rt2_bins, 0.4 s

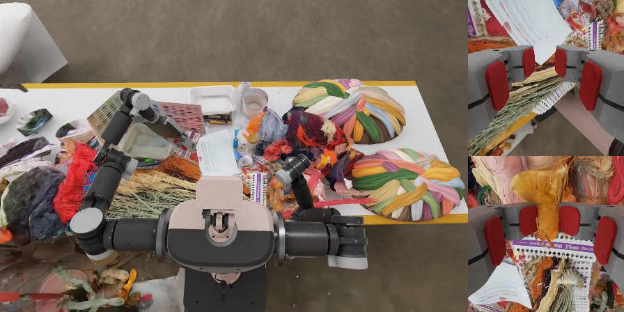R 348 -282 157, 15 1 -99, -99 -1 -15, 13. L 480 185 274, -5 -45 -89, -39 -81 44, 32. Camera -170 -33 1473, 46 0 -89, 2 -100 1

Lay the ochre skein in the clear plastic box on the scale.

0 130 136 135 134 122 146 225 121 113 134 118 135 141 159
